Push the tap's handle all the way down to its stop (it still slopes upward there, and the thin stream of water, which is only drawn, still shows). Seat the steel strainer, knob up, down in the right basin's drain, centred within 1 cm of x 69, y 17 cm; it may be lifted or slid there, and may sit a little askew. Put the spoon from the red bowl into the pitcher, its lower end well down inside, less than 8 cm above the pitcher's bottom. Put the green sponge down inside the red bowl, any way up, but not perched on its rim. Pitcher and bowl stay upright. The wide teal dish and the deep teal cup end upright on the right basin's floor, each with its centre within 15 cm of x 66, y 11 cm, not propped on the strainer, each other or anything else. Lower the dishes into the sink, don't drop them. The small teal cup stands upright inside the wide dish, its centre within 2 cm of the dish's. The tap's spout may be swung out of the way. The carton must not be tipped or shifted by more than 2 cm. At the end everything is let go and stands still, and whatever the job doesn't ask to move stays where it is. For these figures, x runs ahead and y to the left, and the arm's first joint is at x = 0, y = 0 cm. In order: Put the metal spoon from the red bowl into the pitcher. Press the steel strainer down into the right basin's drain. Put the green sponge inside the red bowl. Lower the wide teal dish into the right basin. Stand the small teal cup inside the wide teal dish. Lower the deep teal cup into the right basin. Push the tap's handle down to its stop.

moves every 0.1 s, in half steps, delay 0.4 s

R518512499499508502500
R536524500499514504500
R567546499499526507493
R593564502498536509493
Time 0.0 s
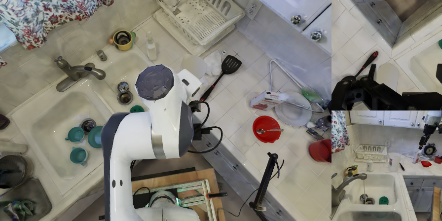C574 R514658290520597513402520500088e499599162

R620582503499548512489
R636594505499554512494
R645600507497558513490
R647602507497558513494
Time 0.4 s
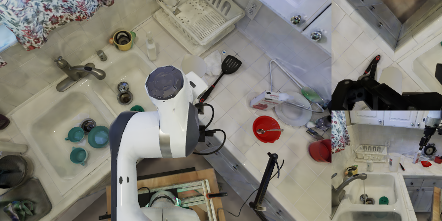C574 R519662289518598510402518507084e498599163

R647602507496560512490
R646602508496560512494
R644600511497560513490
R646596515496560515494
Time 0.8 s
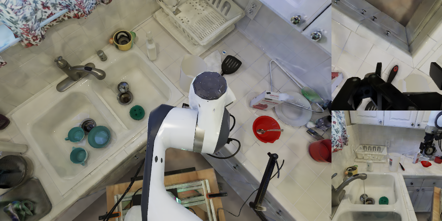C574 R539675288513599505406511533071e498596170

R649596518496562515490
R653596519496562515494
R658596520494562513490
R662594520494562513494
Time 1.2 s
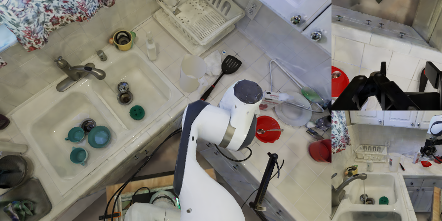C574 R560691287507600500419505559059e502593184

R669588521494562513489
R674584522494562513494
R680576520493556512492
R680570517493550512500
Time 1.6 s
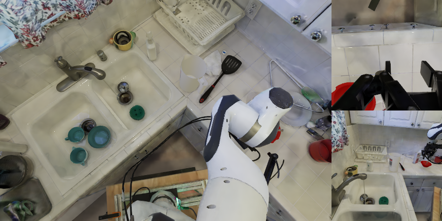C574 R580705286497600498441500581047e510593203

R678560516492544514495
R678552516493538512500
R683542516493536512500
R684534518494534513500
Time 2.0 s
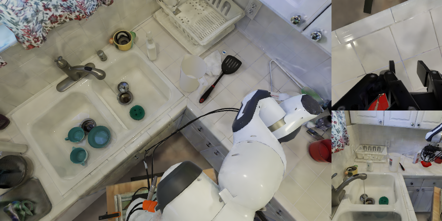C574 R604718286491600500468497595037e522601223

R673526519494532513500
R664524522496528512500
R638516525498522509500
R622502535500516503500
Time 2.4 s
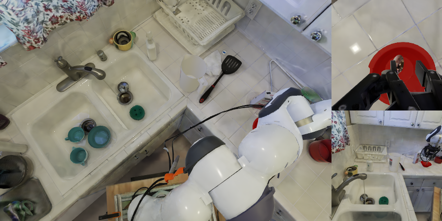C574 R630725285486599500488498599034e538616236

R590478548504508498500
R562462551504502495500
R531462542
R510478526
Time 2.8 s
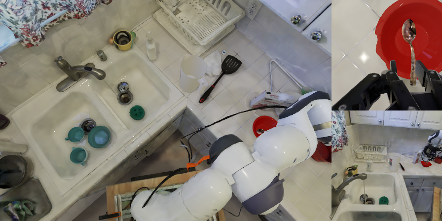C574 R649733282478597499504502600034e556636240

R504492514
R503498505
R505496504
R505490507e504504495
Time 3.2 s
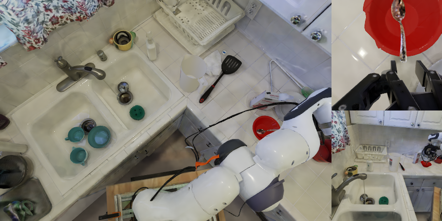C574 R658730287480598500505501600034e563649238

R504486508
R501486508
R498490506
R499496502
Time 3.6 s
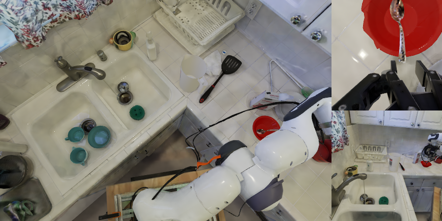C574 R658731287478598500506502600034e565652238

R497502498
R498502496e495488503
R498502496
R498502496
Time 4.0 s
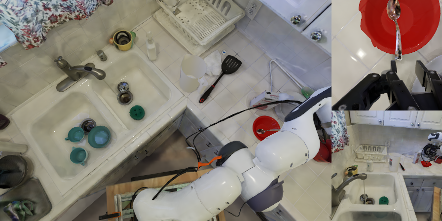C574 R659729288479598501506500600034e565653237

R498502496
R498502496
R498502496
hold
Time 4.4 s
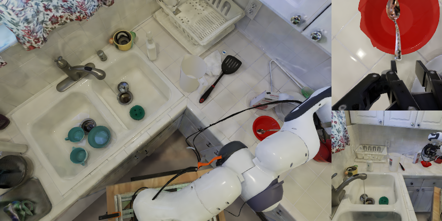C574 R659729288479598501506500600034e565653237

hold
hold
hold
hold
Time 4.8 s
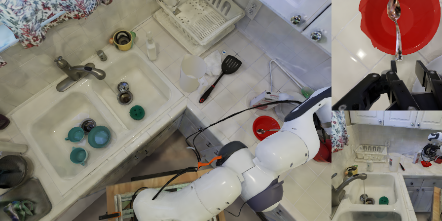C574 R659729288479598501507500600034e565653237

hold
hold
hold
hold
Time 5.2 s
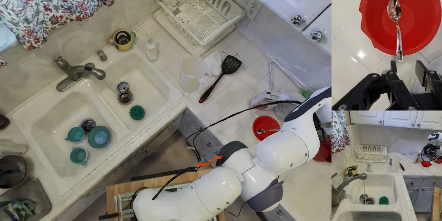C574 R659729288478598501507501600034e565653237

hold
hold
hold
hold
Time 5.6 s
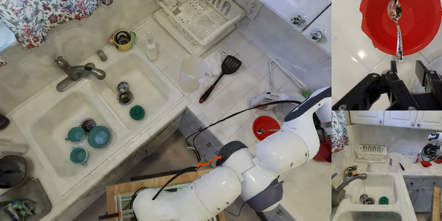C574 R658729288479598500506501600034e565652237

hold
hold
hold
hold
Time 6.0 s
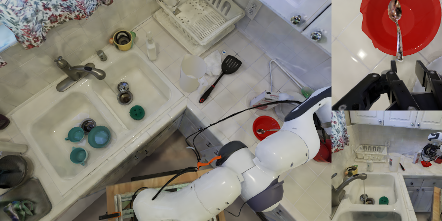C574 R658729288479598501507501600034e565652237

hold
hold
hold
hold
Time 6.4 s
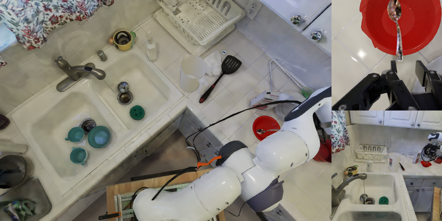C574 R658729288479598501507501600034e565652237

hold
hold
hold
hold
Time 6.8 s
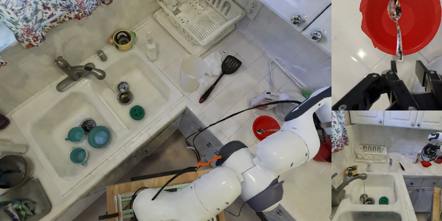C574 R658729288479598501506501600034e565652237

hold
hold
hold
hold
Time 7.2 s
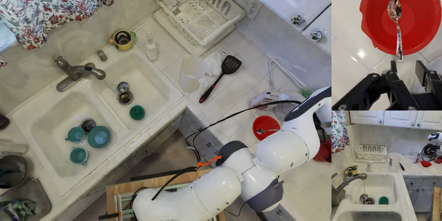C574 R658729288479598501506501600034e565652237

hold
hold
hold
hold
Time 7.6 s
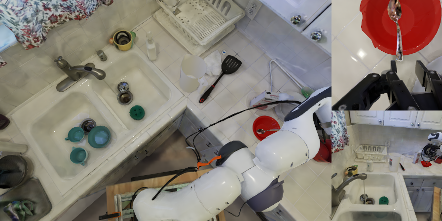C574 R658729288479598501506501600034e565652237

hold
hold
hold
hold
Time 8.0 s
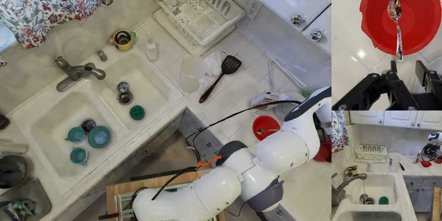C574 R658729288479598501506501600034e565652237

hold
hold
hold
hold
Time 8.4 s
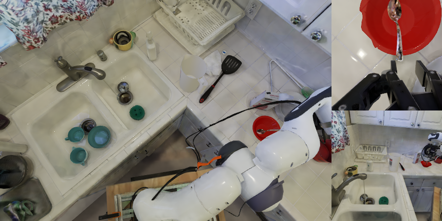C574 R658729288479598501506501600034e565652237

hold
hold
hold
hold
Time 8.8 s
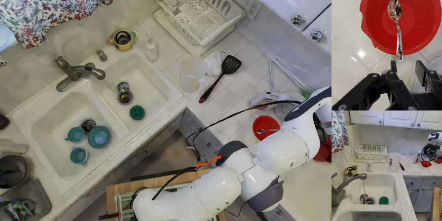C574 R658729288479598501506501600034e565652237

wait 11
R496520499
R492540497501498498500
R490550497
R484552498
R480540500
R482532501
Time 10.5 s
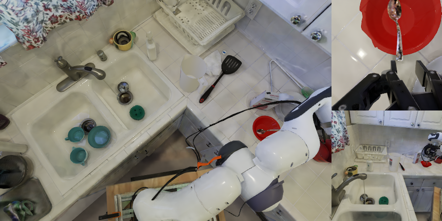C574 R659730288479598501506500600034e565652237

R483520499
R484514500
R487506500
R487500500
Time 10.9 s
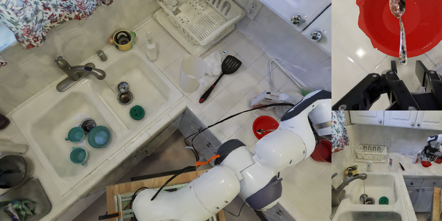C574 R658738287480598500505501600034e564652239

R489496501
R488496503
R488496503
R488496503
